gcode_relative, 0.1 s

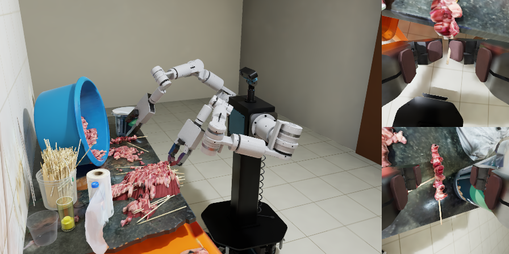R 696 -334 882, 47 -51 -72, -8 -84 54, 101. L 502 42 762, 55 1 -83, 20 -97 12, 12. Base. Head 0 26. Camera 884 1755 1640, -26 -90 -34, -96 28 0

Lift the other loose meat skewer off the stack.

T1 G91 G1 X0.0 Y0.0 Z0.0 A0.0 B0.0 C0.0 S100.9
T2 G91 G1 X0.0 Y0.0 Z0.0 A0.0 B0.0 C0.0 S12.1
